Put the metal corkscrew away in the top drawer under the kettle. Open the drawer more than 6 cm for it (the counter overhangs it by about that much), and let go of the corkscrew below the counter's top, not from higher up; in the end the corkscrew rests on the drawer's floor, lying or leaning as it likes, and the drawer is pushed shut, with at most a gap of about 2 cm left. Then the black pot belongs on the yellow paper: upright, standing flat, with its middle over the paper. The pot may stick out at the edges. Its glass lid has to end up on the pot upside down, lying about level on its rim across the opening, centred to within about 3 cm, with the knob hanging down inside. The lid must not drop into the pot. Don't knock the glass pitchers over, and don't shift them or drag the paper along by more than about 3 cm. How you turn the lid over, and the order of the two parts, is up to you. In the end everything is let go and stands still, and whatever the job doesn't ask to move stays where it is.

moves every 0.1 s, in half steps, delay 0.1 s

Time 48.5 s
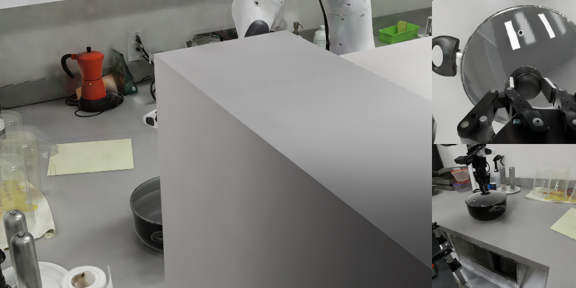C528 R475720593501600501513501401046e561582625

R493510496
R493510496
R493510496
R493510496
R493510496
R493510496
R493498496
R493486496
R493468496
R493450496
R508442479
R523434463
R558438424499480501490
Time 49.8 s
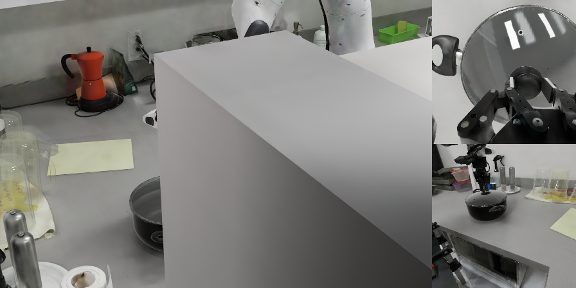C528 R475719593501600501513501401046e562581624

R590446389497460500490
R622454364499442499490
R638462361499434499490
R639464371500430500490
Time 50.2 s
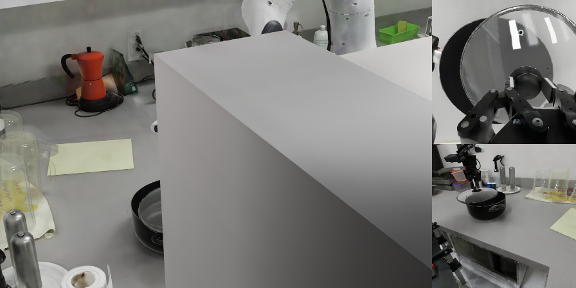C528 R485717576501600500532500405046e566580621

R633466382499430501490
R626470386499430501490
R621472387497430503490
R601492403497450503490
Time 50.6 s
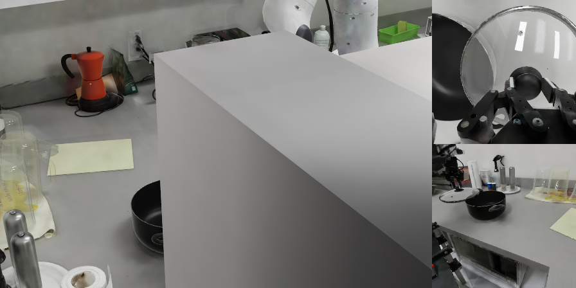C528 R506717554502600501563499423046e572579616

R584514419498472504490
R553550448498486504490
R531584466500494503490
R513602482
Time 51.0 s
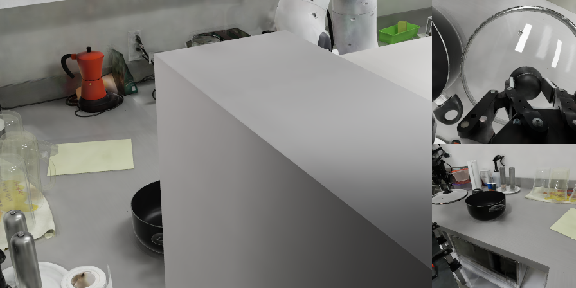C528 R519722541500600500575500434046e571580612

R502606490
R493590493
R488568490
R484540485
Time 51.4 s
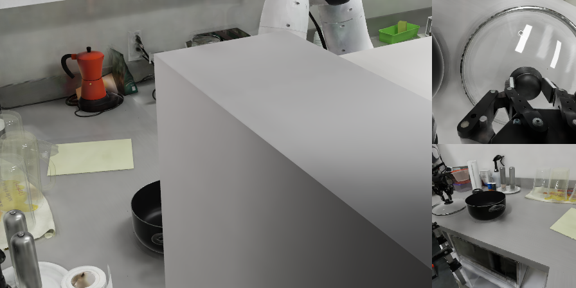C528 R523740541502600501576499435046e558587607

R481522482
R481504485
R485504492
R489504497
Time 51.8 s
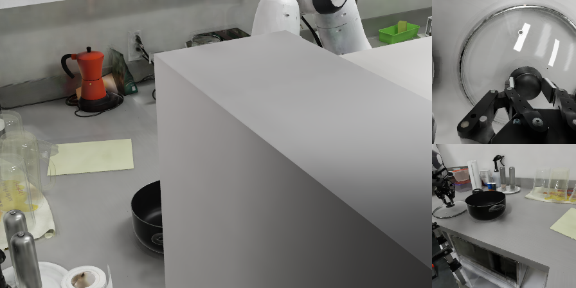C528 R522745540501600500576499435046e553591604

R492504500
R493504501501502501526
R493504501503502500526
R493504501503502500526
